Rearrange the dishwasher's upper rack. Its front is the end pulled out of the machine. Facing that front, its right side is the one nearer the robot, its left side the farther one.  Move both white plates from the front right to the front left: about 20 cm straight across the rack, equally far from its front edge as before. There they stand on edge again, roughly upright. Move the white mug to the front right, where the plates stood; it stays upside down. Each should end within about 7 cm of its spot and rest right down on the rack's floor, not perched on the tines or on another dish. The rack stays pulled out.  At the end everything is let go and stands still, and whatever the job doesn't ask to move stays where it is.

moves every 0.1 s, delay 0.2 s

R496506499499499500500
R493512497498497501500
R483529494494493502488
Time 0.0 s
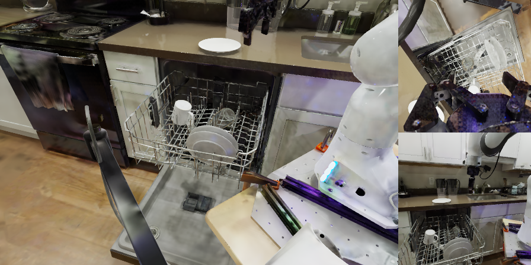C538 R547560438506599515431515429083e610459335

R474544491491489504488
R463561488488485505479
R457573487485483506488
R453581486484481506477
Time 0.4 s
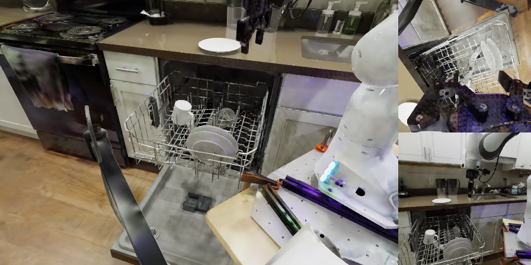C538 R542570435502599510437509423071e606457342

R452584487483480506486
R452585489483479506475
R450584492482479506483
R455579495485482505484
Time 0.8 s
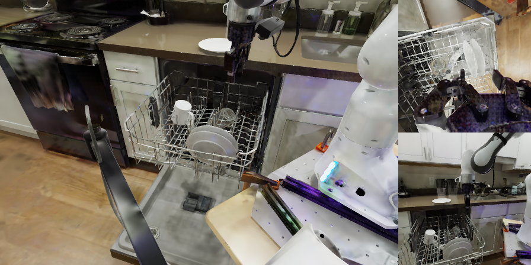C538 R530593428495600493453492412045e593456360

R460576497488485504493
R469567499493490503494
R475558498497494502500
R481542499499496502500
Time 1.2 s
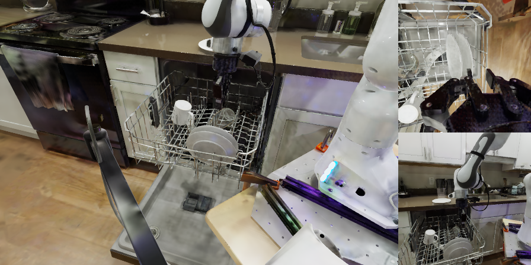C538 R520615424494597478467478408028e575461378

R485529499
R488515502
R490506504
R492501504
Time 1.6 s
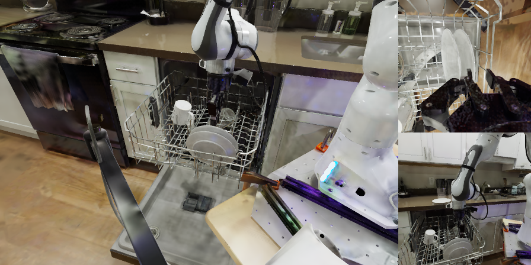C538 R517626423495597477470476408028e565467386

R493499504
R493499503
R495500503
R497501502
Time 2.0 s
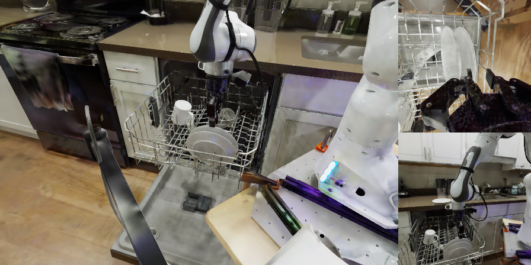C538 R516626423494597477471476407028e564468387

R499501501
hold
hold
hold
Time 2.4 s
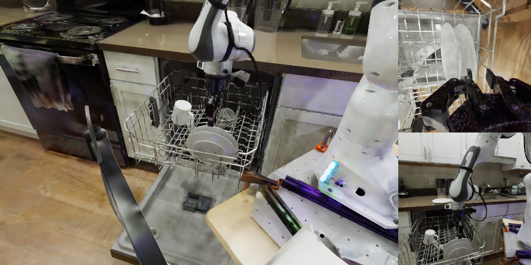C538 R515626424493597477471476407028e564468387

hold
hold
hold
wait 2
R499507499
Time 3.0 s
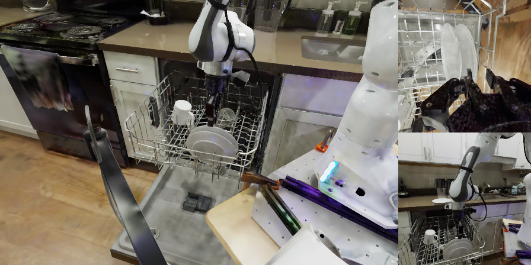C538 R515627424493597477471476407028e564469388

R498514497
R497524496
R497532494
R497533495
R497531495
R497523497
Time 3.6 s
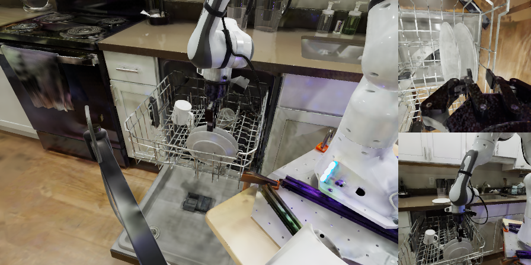C538 R515633422493597478471476407028e561472390

R497517499
R498509501
R499505502
R499502502500501500490
